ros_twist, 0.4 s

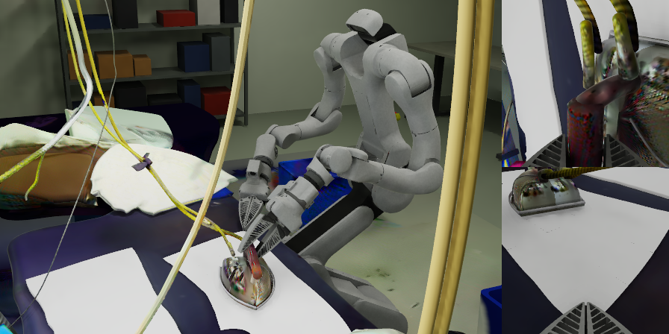R 411 36 16, 50 71 -50, 82 -58 0, 0. L 517 352 101, 77 15 -62, -63 7 -77, 31. Camera 977 1618 826, -33 -88 -34, -94 35 0

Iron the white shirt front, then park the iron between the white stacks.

right_twist: {linear: {x: 0.000, y: 0.000, z: 0.000}, angular: {x: 0.00, y: 0.00, z: 0.00}}
right_gripper: {position: 0.000}
left_twist: {linear: {x: 0.053, y: -0.121, z: 0.002}, angular: {x: -0.03, y: 0.01, z: -0.08}}
left_gripper: {position: 0.000}
